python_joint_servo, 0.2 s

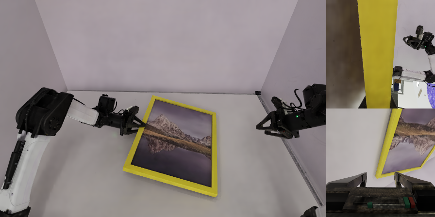R joints -12 84 62 -48 -38 -1, 327 -361 171, 38 54 -75, -5 82 57, 46. L joints -19 139 84 15 75 -52, 422 88 72, -12 -98 -17, -1 -17 99, 21. Camera -168 3 688, 76 0 -65, 1 -100 1
right.servo_j([-0.212, 1.471, 1.075, -0.837, -0.664, -0.013])
right.gripper.move(0.046)
left.servo_j([-0.325, 2.430, 1.467, 0.271, 1.312, -0.901])
left.gripper.move(0.021)

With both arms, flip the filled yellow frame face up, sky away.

right.servo_j([-0.231, 1.385, 1.117, -1.050, -0.684, -0.104])
left.servo_j([-0.325, 2.431, 1.467, 0.270, 1.313, -0.901])
left.gripper.move(0.000)
